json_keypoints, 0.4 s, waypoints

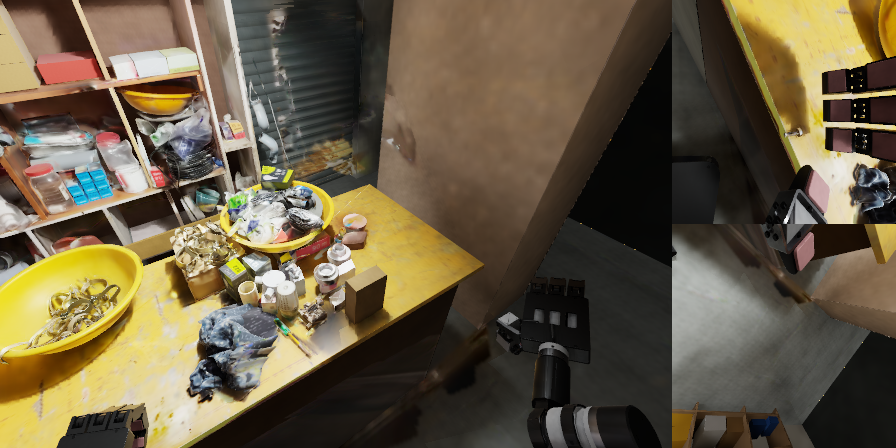R 517 -474 144, 76 18 -62, 19 -98 -6, 117, tips -37 85 167, 69 210 227, 67 239 202, 64 257 170. L 338 387 45, 63 -64 -44, -63 -75 20, 44, tips -21 -100 154, -23 -142 157, -30 -163 133, -34 -183 108. Base. Camera 112 -4 816, 78 -2 -62, -3 -100 0
{"right": {"points": [425.2, -495.8, 218.9, 503.9, -406.5, 148.7, 529.4, -540.8, 140.1], "thumb": [-36.6, 84.7, 167.4], "index": [68.8, 210.4, 226.9], "middle": [66.8, 238.6, 202.5], "ring": [64.2, 257.3, 169.9]}, "left": {"points": [262.7, 463.8, 97.7, 317.6, 362.4, 51.2, 358.2, 410.7, 38.5], "thumb": [-20.6, -99.7, 154.5], "index": [-23.3, -142.3, 157.3], "middle": [-29.7, -163.1, 133.1], "ring": [-34.3, -182.6, 107.6]}, "base": [0.0, 0.0, 0.000]}

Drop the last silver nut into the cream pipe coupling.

{"right": {"points": [425.3, -497.1, 219.6, 503.2, -407.1, 149.5, 529.5, -541.2, 140.4], "thumb": [-37.3, 84.7, 166.7], "index": [67.9, 210.2, 226.8], "middle": [66.6, 238.6, 202.4], "ring": [63.6, 257.2, 169.9]}, "left": {"points": [264.0, 472.5, 91.9, 314.3, 369.0, 45.5, 359.4, 413.0, 39.5], "thumb": [-20.8, -99.7, 154.3], "index": [-24.7, -141.3, 156.6], "middle": [-28.5, -163.6, 133.3], "ring": [-34.5, -182.4, 107.5]}, "base": [0.0, 0.0, 0.001]}
